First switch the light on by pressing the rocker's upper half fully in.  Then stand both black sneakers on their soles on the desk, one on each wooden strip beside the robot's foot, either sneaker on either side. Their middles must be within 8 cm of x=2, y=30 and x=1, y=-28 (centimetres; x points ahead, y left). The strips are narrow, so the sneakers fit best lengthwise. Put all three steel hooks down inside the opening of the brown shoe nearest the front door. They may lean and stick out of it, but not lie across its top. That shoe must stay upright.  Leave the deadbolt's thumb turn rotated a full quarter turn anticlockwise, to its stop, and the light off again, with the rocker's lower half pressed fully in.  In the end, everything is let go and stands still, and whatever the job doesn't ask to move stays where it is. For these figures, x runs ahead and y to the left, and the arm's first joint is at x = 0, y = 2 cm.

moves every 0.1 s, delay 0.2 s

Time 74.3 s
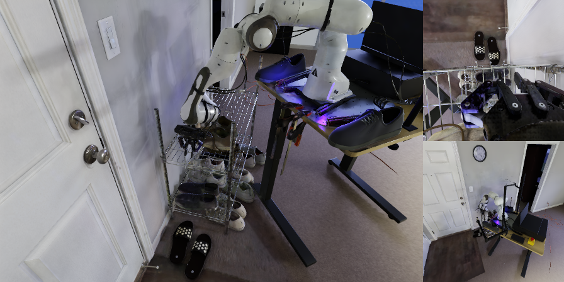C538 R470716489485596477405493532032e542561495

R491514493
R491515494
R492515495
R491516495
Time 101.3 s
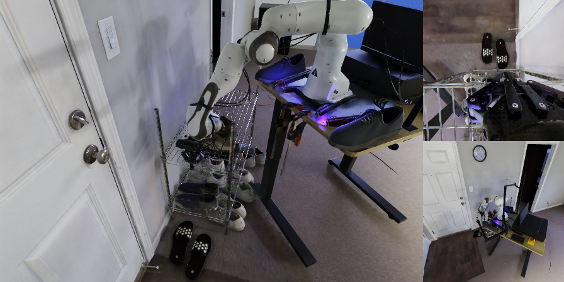C538 R474729479492596475404500529006e546574494

R499438481
R506426491
R513419504
R522416521
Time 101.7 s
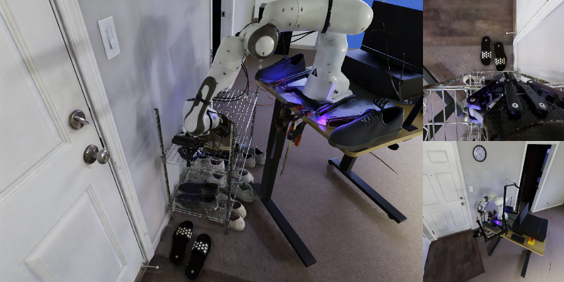C538 R470719475492596474404499528006e544565493

R524436522
R529436528
R540442535501501500495
R549442541501501502495
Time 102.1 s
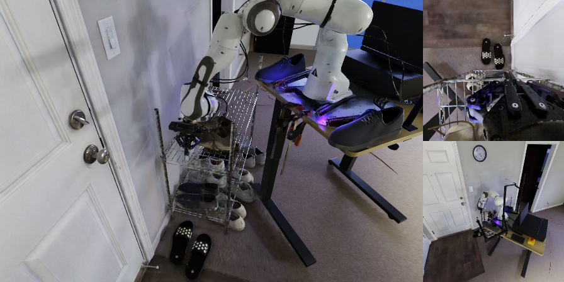C538 R470700478492596475404500529006e541546494

R555452540501502503495
R557461536501502503495
R556470532501502503495
R544478521
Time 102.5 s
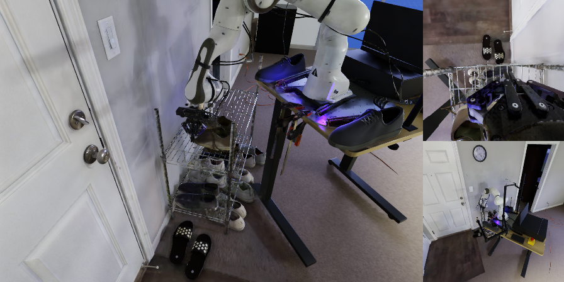C538 R479689489490597476405498531006e543531502

R543482520502501502495
R542484522502502503495
R546485525503502503495
R538486521502502502495
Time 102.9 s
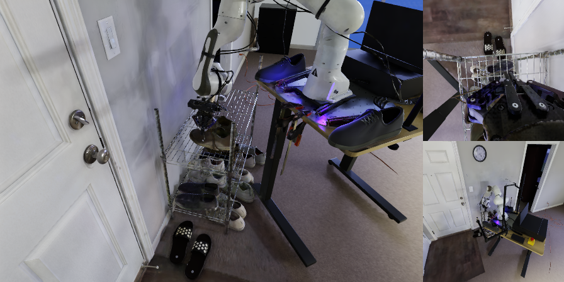C538 R490685497488596476406497534006e545525516

R539488524502502502495
R539490526502502503495
R542492526502502503495
R537494521
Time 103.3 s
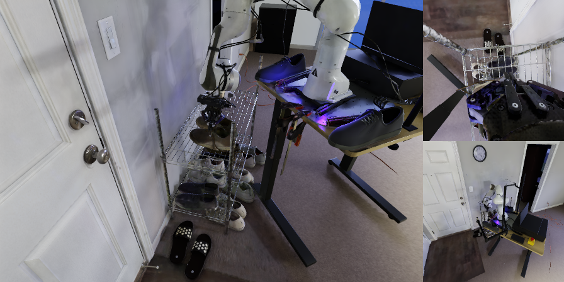C538 R500683505485596477407494537006e550524530

R529497522
R522498520
R517498518503498501495
R514498515503498501495
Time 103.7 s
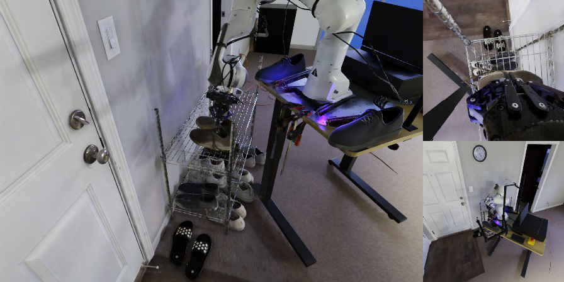C538 R508683512482596477409493540006e557526545

R513498512503498501495
R512498510503498501495
R512498510503498501495
R512498509503498500495
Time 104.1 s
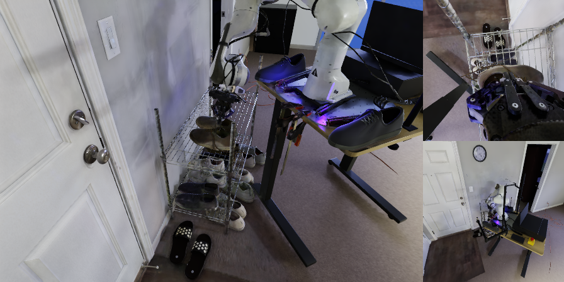C538 R511683517482596478409492540006e559527550

R511497509
R511497510
R511497508
R511497507
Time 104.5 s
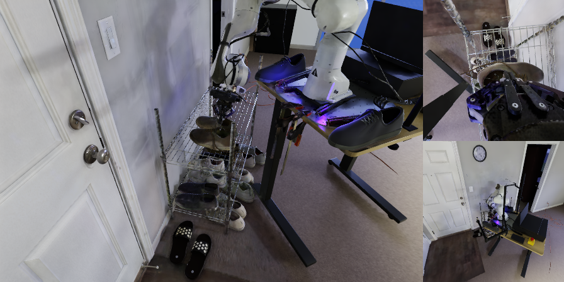C538 R512684519481596478409491540006e561527551

R510497505
R510497504
R510497503
R509497503
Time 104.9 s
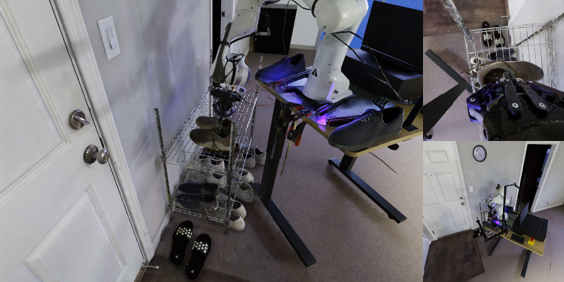C538 R512684520481596478409491540006e561527552

R506497502
R502496501
R499496501
R498496500
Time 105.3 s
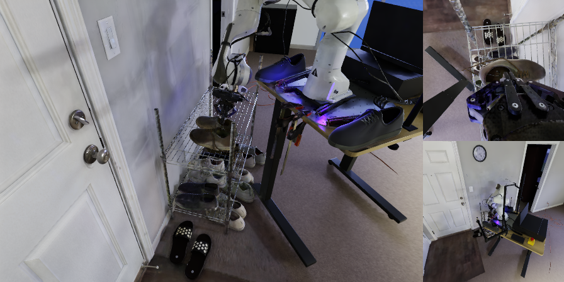C538 R515684521482596480408491538006e562527553

R498497500
R499498499
hold
hold
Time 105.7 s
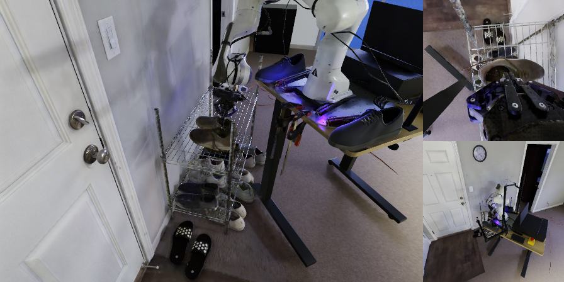C538 R515683522482596480408491538006e562527553

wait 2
R500503499
R500506499
R500508499
R500511498
R500514498
R500515499
R499517500
R497518501
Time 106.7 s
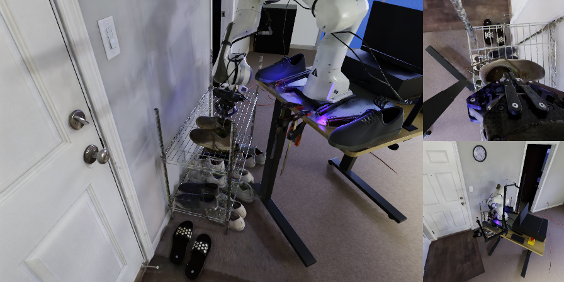C538 R515684521482596480408491538005e562527553

R496519502
R496520502
R496521503
R497520503
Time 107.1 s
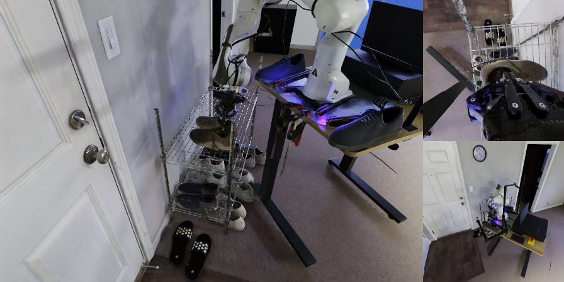C538 R516685520482596479408491538005e562529553

R497521504
R497521504
R497520504
R497521504
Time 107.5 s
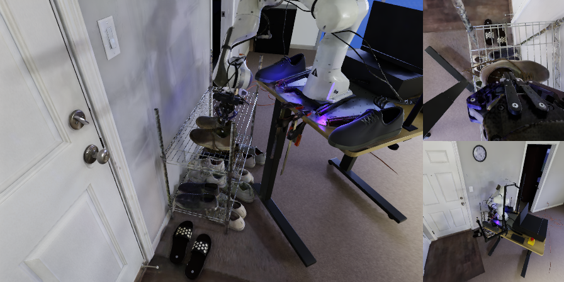C538 R515688520482596479408491538005e562532554

R497521504
R497520504
R498521504
R498522503
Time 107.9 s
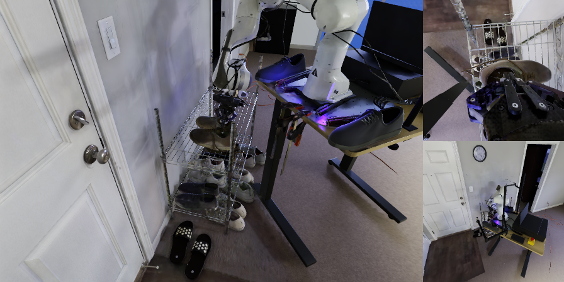C538 R515690520482596479408491538005e561534554

R498521503
R498522503
R498522504
R499521504
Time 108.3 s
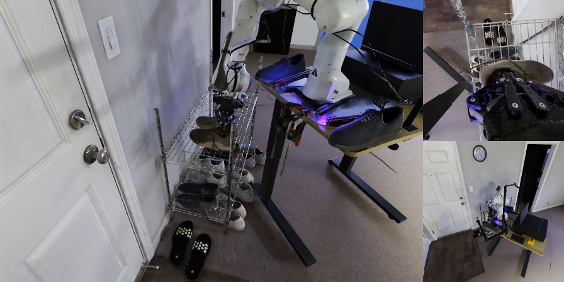C538 R515693520482596479408491539005e561537555

R499522504
R499522503
R499521503
R499522503
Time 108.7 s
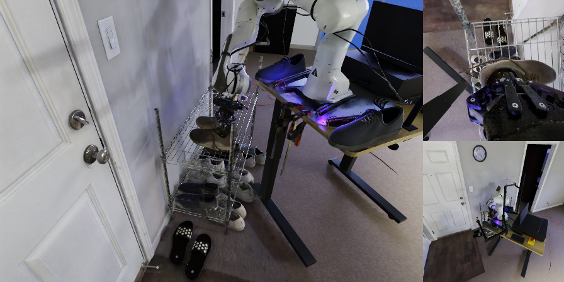C538 R515695520482596479408491539005e561539555

R499523503
R499522504
R499522504
R500523503
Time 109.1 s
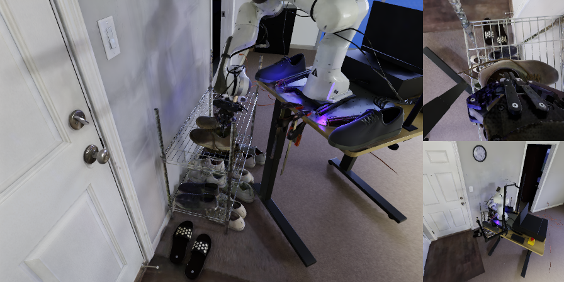C538 R515698520482596478408491539005e561542555

R500522503
R500523503
R500523503
R500522503
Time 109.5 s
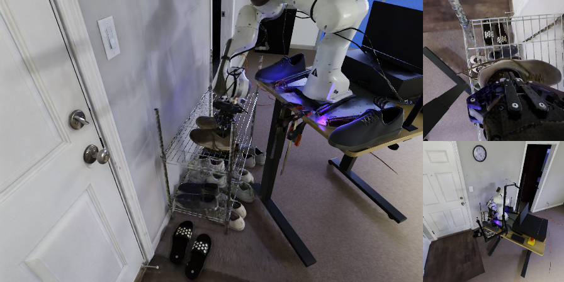C538 R515700520481596478408491539005e561544555

R500523503
R500523503
R500523503
R500500500500500500495
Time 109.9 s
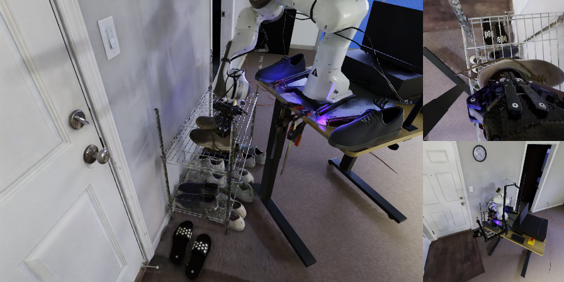C538 R515702520481596478409491539005e561547556

hold
hold
R502501500
R503502500
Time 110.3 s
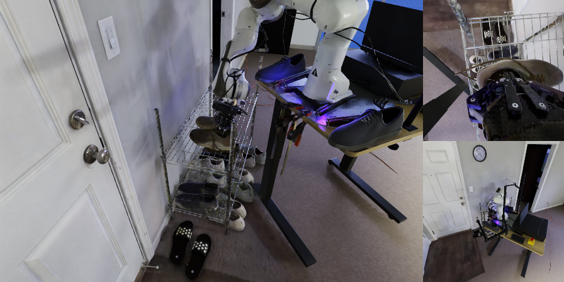C538 R514702520481596478409491539005e561547556

R503502500500500499514
R502502500500500500513
R502502500500500500512
R502502501
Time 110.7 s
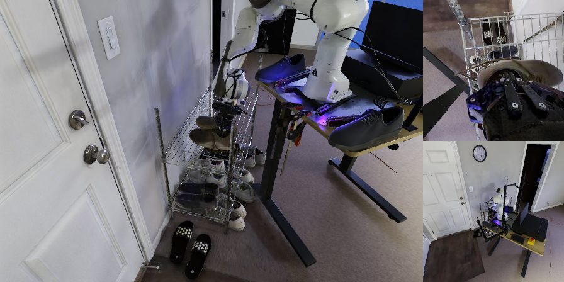C538 R514702520481596478409491539010e561546556

R501502501
hold
hold
hold
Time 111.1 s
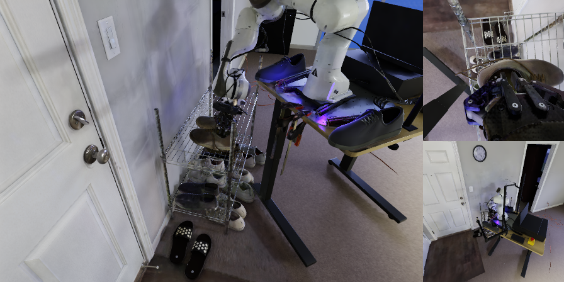C538 R515702520481596478409491540018e561547556

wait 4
R509500496
R517498492
R513478488500500499500
R505457485499500499500
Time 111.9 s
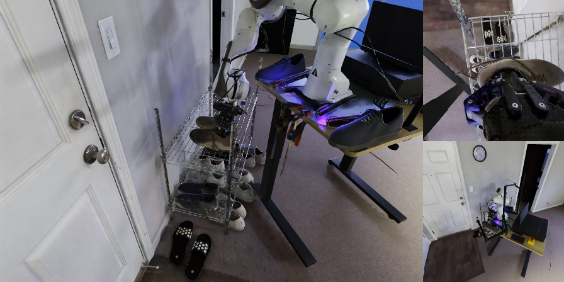C538 R516703520481596479408491539018e562547556

R488460477498498497500
R477467472499497495500
R472479466499496493500
R468490461499495492500
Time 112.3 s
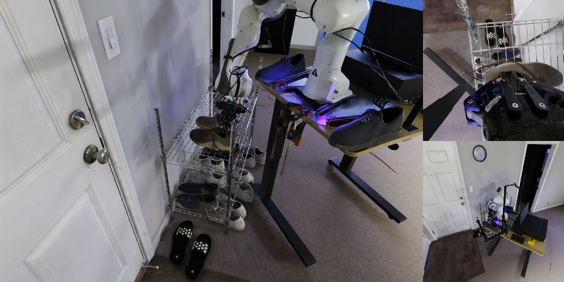C538 R517697516482596477408492538018e561543555

R464498460500495492500
R461502462500496493500
R460507464500497494500
R461512465499498495500
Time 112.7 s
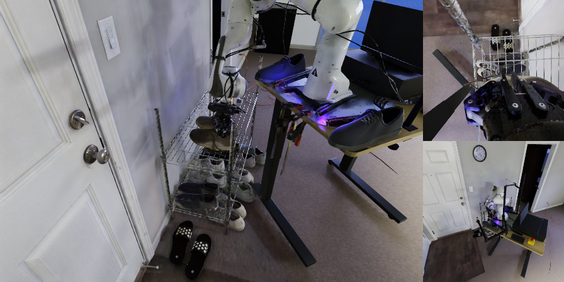C538 R511696505490596475405499532018e550535537

R463515467498499495500
R465523469498500496506
R467530470498500497506
R470534471498500498505
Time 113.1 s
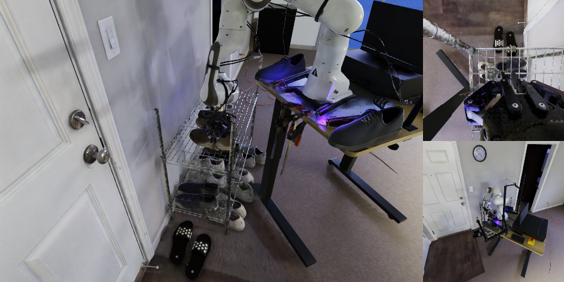C538 R502699496497597475404504528018e543535515

R476529477
R478527480
R479523482498500499500
R479520482
